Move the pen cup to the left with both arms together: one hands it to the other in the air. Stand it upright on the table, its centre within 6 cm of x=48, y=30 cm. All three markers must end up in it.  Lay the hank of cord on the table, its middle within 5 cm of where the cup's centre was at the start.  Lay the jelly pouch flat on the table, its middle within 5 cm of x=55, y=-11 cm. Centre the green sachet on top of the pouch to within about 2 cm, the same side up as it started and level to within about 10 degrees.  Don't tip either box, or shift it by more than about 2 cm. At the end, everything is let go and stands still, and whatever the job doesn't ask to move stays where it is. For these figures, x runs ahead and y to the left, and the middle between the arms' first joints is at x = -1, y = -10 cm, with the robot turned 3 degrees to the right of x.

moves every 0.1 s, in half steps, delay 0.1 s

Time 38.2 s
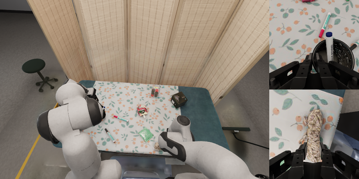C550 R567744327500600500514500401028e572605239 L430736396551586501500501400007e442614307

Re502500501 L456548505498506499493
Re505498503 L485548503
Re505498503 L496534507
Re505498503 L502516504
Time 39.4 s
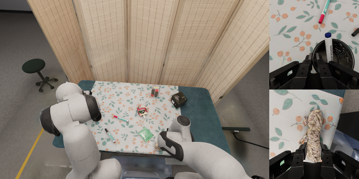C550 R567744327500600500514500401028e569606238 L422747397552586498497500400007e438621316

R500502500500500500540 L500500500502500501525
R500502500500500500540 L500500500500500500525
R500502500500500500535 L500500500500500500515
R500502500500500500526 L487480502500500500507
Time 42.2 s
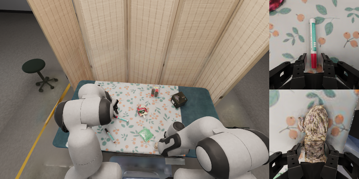C550 R567765328500600500510500401047e575606276 L465760387537591484460500408032e452618314

R500500500500500500460 L509524501
R503500499500500500466 L504514500
R501500498500500500468 L505510499
R501500498500500500468 L504506500
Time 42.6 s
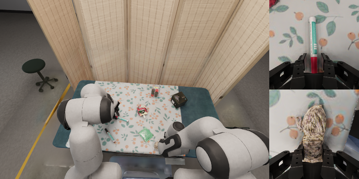C550 R567765328500600500511500401032e575605276 L467764387537591484460500408032e452620317

R500500500500500500468 L503506499
L500504500
hold
hold
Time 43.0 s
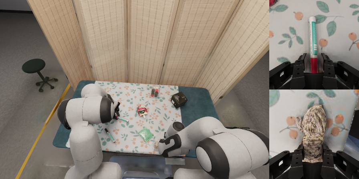C550 R567765328500600500510500401032e575605276 L468765387537591484460500408032e452620318

hold
L500500500500498500468
L502500501500498500468
L500500500499500502471
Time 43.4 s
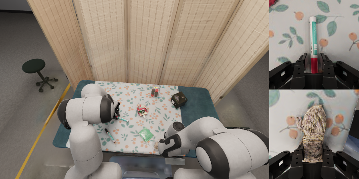C550 R567765328500600500511500401032e575605276 L468765387537591484461500408025e452620318

L500500500499500502480
L500502500499500502485
L498502499500500500485
L498502499500500500485
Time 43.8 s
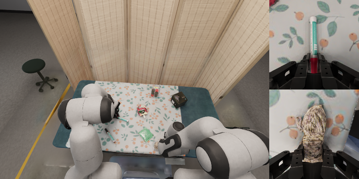C550 R567765328500600500511500401032e574605274 L468765387537592484461500408015e453620317

R501478503 L498478499
R502454504 L498454499
R506444538498494499490 L482408499503500511490
R510452570498490499490 L465384496508500523490
R524482606497490501490 L445376492514500536490
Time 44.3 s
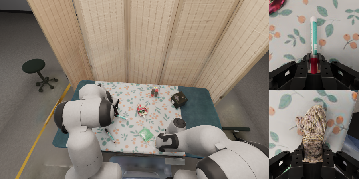C550 R567756333501600501514501401032e572604265 L465753388532594487461500408015e453615309

R527500614496488502490 L435384488516500544490
R523506621497486501490 L426394492520498550490
R524502627498486499490 L425392494520498550490
R524498631498486499490 L412402493523498557490
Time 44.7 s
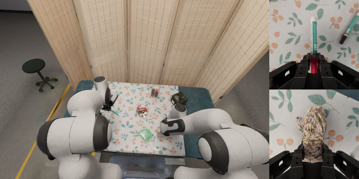C550 R573755358500600501523500403032e580607281 L451728387501600500461500408015e455605286

R523502629498486499490 L396410493527498566490
R521506616499488502490 L391442493529498570490
R511506562497494501490 L433474496520498546490
R509506553498494499490 L433488496518498545490
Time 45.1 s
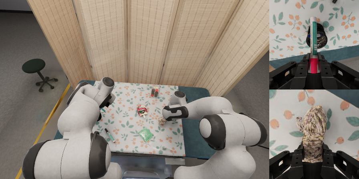C550 R578755382500600500532500405032e588614297 L431712386458589517462500408015e456603270

R503500532 L445484503514500536490
R505520540500496500490 L436486500519500543490
R507542527 L435496497519500543490
R503544523 L444498498516498537490
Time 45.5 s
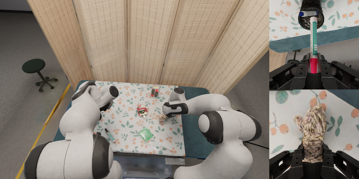C550 R579757389501600500535500406032e590618302 L419709385435571526462499407015e457603269

R499534513 L471504502510500519490
R498516499 L490494506505500507490
R496510500 L495494501
R499510502
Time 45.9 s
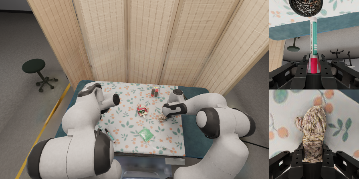C550 R579763391501600500536500407032e592622308 L413709385426560530462500407015e458603272

R499508502
R499504502
hold
hold
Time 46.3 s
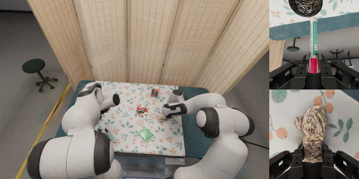C550 R580765391501600500536500407032e592623308 L413710385426560530462500407015e458603272

hold
hold
hold
R500502500500498500532 L507518500
R500500500500498500532 L514536499
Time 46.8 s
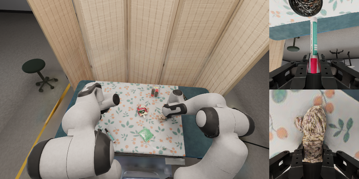C550 R579765391501600500536500407032e592623308 L413710385426560530463500407015e458603273

R500500500500500500532 L521566500
R500500500499500502524 L519578499
R499482495499500502515 L517580498
R499464490500500500506 L514574499
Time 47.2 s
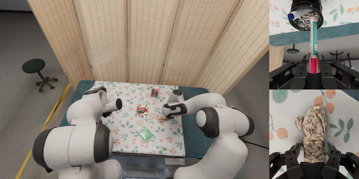C550 R579764391500600500536500407061e592622307 L417723384426561529463500407015e456604281

R499428481 L513560501
R499408474 L511554501
R500414477 L508536502
R499434481 L505526503
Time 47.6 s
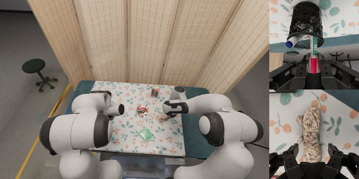C550 R579750389501600501535500407064e589615298 L420736383426560529463500407015e454607292

R498466487 L502514504
R501480491 L501512503
R501492494 L501508503
R500496496 L501508503
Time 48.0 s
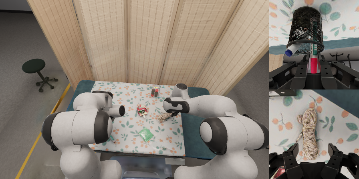C550 R579742387501600500536500407064e587611292 L420739383426560530463500407015e454608295

R500500496 L501504503
L501502503
hold
hold
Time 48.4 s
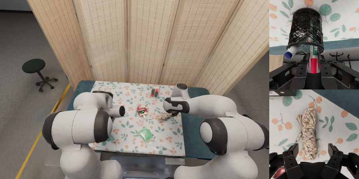C550 R579742387501600500536500407064e586611292 L420740383426560530463500407015e454608296

hold
hold
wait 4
L500500500499500502521
L500500500499500502521
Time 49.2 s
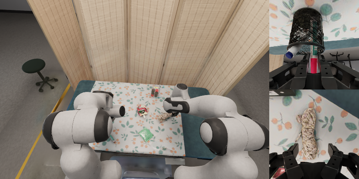C550 R579742386500600500536500407064e586611291 L420740383426560530463500407015e454608296

L502500501500500500521
L500500500500500500513
L513486494
L526470487
